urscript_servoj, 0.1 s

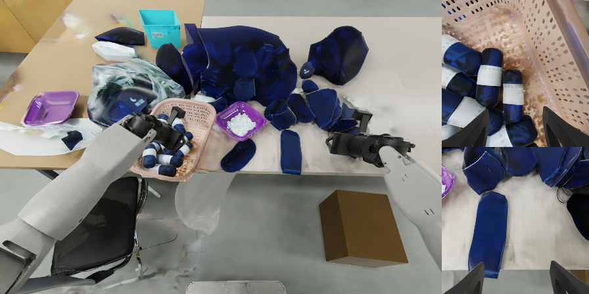R joints 4 -40 7 112 -75 -48 -36, 562 -326 192, 65 9 -75, -6 -98 -17, 61. L joints 25 45 -39 -92 33 54 19, 627 224 131, 40 -32 -86, -63 -78 0, 51. Torso joints -224. Base. Head 0 57. Camera 158 60 799, 54 0 -84, -1 -100 -1
servoj([0.0690, -0.6966, 0.1199, 1.9463, -1.3139, -0.8464, -0.6355]) # right
rq_move(82) # right
servoj([0.4278, 0.7815, -0.6864, -1.5990, 0.5690, 0.9387, 0.3338]) # left
rq_move(111) # left
set_torso([-0.224])
set_base([0.000, 0.000, 0.0000])
set_head([0.0000, 0.9995])

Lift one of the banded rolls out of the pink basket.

servoj([0.0579, -0.7493, 0.1830, 1.9464, -1.3825, -0.7891, -0.6457]) # right
rq_move(84) # right
servoj([0.4940, 0.7341, -0.7858, -1.4864, 0.5397, 0.9370, 0.3551]) # left
rq_move(113) # left
set_base([0.000, 0.000, -0.0002])
